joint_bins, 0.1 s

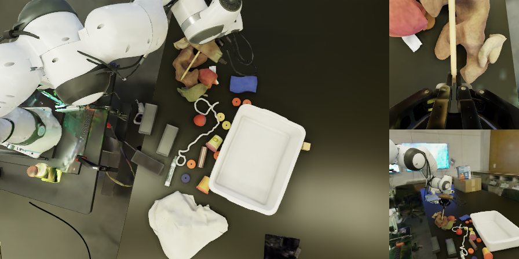R joints 24 54 18 -83 -6 131 -27, 519 460 119, -18 10 -98, -90 39 21, 7. Camera 568 -47 1139, -3 15 -99, 98 18 0

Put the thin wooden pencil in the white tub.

125 127 124 128 123 129 126 1
